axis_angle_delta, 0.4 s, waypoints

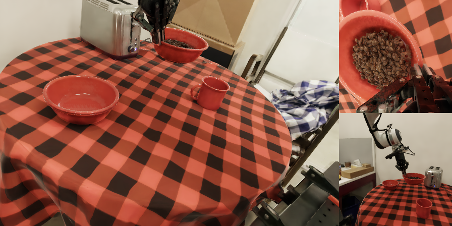R 613 81 191, 3 -35 -93, -13 93 -35, 7. Camera 186 419 349, 57 -60 -55, -59 -77 24

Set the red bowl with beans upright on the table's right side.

position: -0.3 -17.0 0.3; rotation: 0.25 0.01 -0.97 7.9; gripper: 0.0
